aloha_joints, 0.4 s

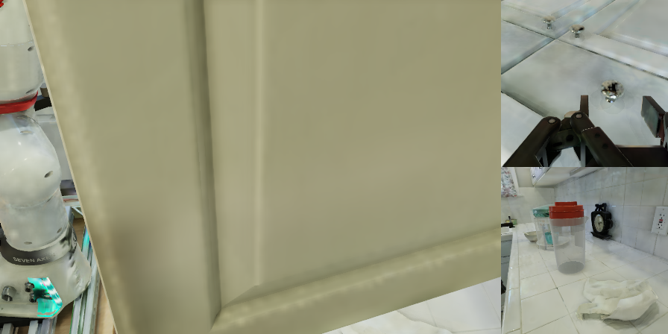R joints 27 11 7 -165 -92 139 118, 276 64 -87, 40 -50 -77, 2 84 -53, 55. Camera 285 -753 829, 10 75 -65, 99 -14 0
[0.464, 0.199, 0.125, -2.879, -1.599, 2.422, 2.060, 0.63]

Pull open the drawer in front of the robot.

[0.459, 0.234, 0.121, -2.859, -1.631, 2.436, 2.105, 0.63]
